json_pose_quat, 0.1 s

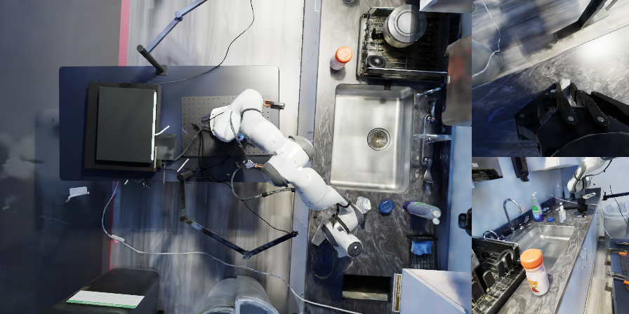R 396 -524 161, -19 12 -98, 45 89 2, 24. Camera 47 -187 2157, -4 1 -100, 100 -3 -4
{"arm": {"position": [0.396, -0.524, 0.161], "rotation": [0.105, -0.231, -0.967, -0.036], "gripper": 0.024}}

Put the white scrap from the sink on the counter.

{"arm": {"position": [0.399, -0.532, 0.159], "rotation": [0.100, -0.232, -0.967, -0.024], "gripper": 0.000}}
